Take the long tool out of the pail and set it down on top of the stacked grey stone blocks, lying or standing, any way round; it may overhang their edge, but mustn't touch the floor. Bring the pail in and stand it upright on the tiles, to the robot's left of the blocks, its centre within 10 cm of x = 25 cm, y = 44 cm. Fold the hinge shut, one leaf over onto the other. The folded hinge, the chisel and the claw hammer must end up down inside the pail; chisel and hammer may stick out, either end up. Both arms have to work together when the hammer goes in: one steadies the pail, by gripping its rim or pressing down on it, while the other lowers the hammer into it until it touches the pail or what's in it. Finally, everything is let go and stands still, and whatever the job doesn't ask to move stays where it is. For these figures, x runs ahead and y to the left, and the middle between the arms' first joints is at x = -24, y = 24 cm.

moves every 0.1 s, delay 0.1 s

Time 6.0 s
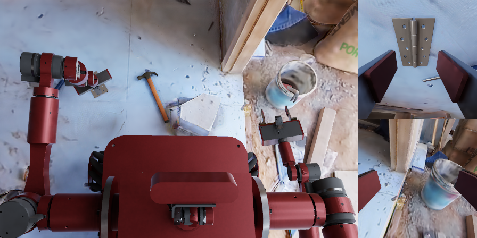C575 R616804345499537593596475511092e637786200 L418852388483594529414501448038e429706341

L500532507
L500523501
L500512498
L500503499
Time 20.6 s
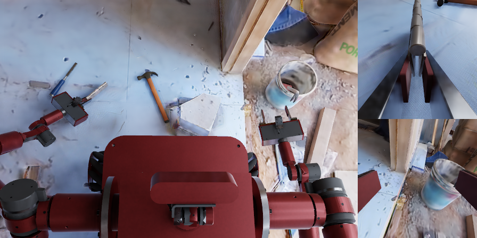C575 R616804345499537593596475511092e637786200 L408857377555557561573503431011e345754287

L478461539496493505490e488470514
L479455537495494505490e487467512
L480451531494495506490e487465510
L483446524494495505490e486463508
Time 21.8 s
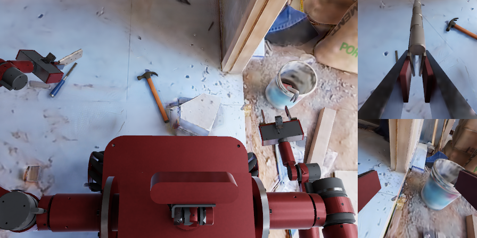C575 R616804345499537593596475511092e637786200 L394792384536585539578496437011e329712289

L501459468493505503490e492480488
L501464470494506502490e493484488
L500470473495505502490e495487489
L500476477497504502490e496490491
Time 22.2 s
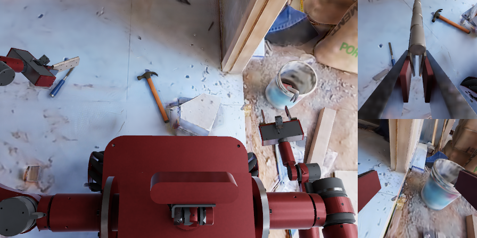C575 R616804345499537593596475511092e637786200 L394777370536589527572492431011e326705285

L500484482498503502490e497493493
L500491490e498496496
L500497497e500499499
hold
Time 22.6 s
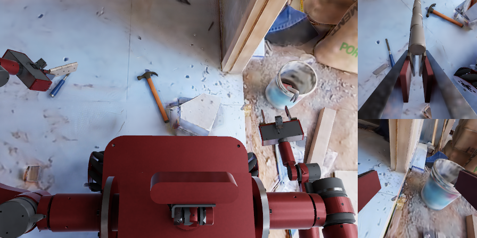C575 R616804345499537593596475511092e638785200 L394773365535591525571492430011e325702282

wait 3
R502500500500500499500e501499499
R510498500501500495500e506497498
R519495499503499489500e512494496
R528493498504499484500e518490494
R535490498504498480500e524487494
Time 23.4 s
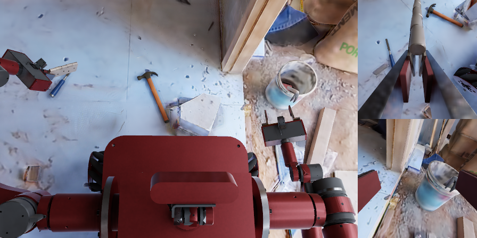C575 R623802344503534594591461511092e643782199 L394773365535590525571492430011e325702282

R539484499505496475500e529483493
R542479499506495470500e534479493
R541474498507493466500e537474493
R537469499507491463500e540469494
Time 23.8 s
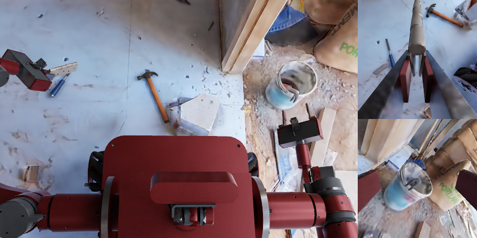C575 R641793344508522597565425512092e656773196 L394773365535590525571492430011e325702282

R530465500507488460500e542465497
R521463500507485457500e544460499
R512465500507483456500e545456503
R502468500507479453500e545451507
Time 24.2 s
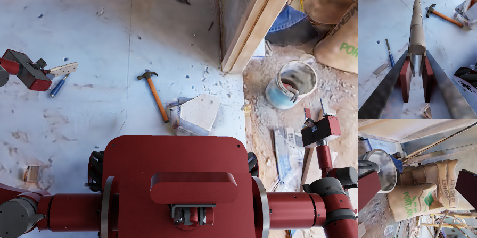C575 R650779344499510600512401510092e672760196 L394773365535590525571492430011e325702282

R492474499506476451500e543448511
R485482497505473450500e541445516
R480491494504470450500e538443522
R478501491503469451500e536440529
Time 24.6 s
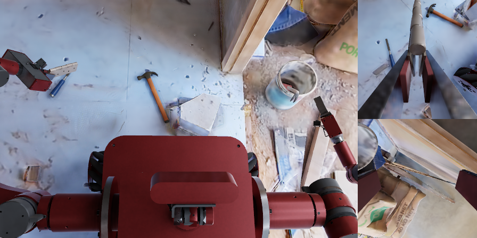C575 R645769343464515592434427486092e692734203 L394773365535590525571492430011e325702282

R479511487502467452500e532441534
R483519484502464452500e526443539
R491526482501463452500e522444545
R499527484501463454500e516447549
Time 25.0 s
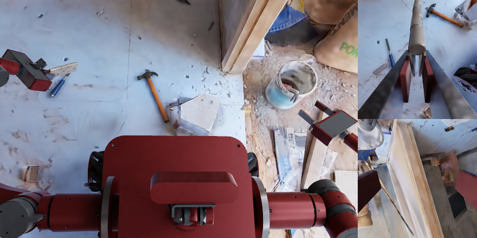C575 R638776336444548567419487442092e703710219 L394773365535590525571492430011e325702282

R507528485500462455500e511451553
R516525490500462457500e505455555
R521524493499463459500e501459558
R526514503500464461500e496464557
